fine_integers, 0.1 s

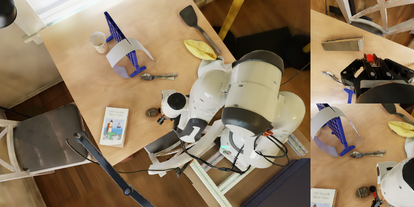R 307 198 37, 7 6 -100, -23 97 5, 31. Camera 161 366 1236, 19 -13 -97, -60 -80 -1
30712,19795,3702,-3470,30454,840,3062

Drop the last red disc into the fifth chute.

34082,17897,10927,-1097,31598,2577,8
